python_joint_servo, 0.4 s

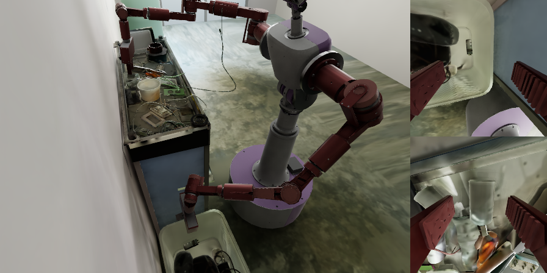R joints 23 61 7 -31 84 95 15, 765 -501 66, 9 0 -100, -22 -97 -2, 55. L joints 24 79 -28 -46 -60 66 -27, 650 257 -371, 4 -24 -97, -1 -97 24, 73. Base. Camera 730 799 697, -22 -69 -69, -95 30 0
right.servo_j([0.405, 1.065, 0.122, -0.550, 1.463, 1.653, 0.265])
right.gripper.move(0.055)
left.servo_j([0.414, 1.382, -0.492, -0.805, -1.054, 1.146, -0.464])
left.gripper.move(0.073)
base.move(0.000, 0.000, 0.000)

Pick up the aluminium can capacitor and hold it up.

right.servo_j([0.375, 1.060, 0.120, -0.558, 1.465, 1.623, 0.269])
right.gripper.move(0.054)
left.gripper.move(0.072)
